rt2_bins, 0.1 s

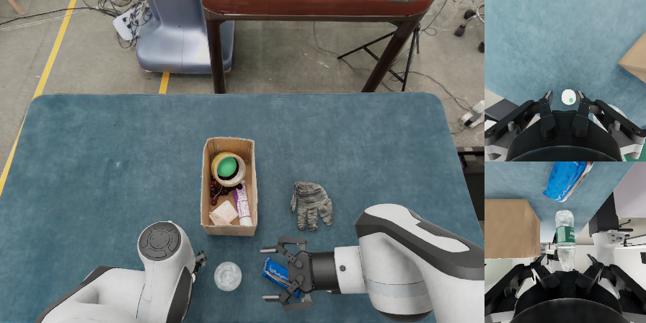R 277 -73 157, -3 93 -37, -100 -3 1, 85. L 278 129 26, -12 5 -99, 50 -86 -11, 52. Camera 240 -23 855, 40 0 -92, 0 -100 0

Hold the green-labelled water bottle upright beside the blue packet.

0 128 128 128 128 128 128 0 129 129 133 129 127 127 100
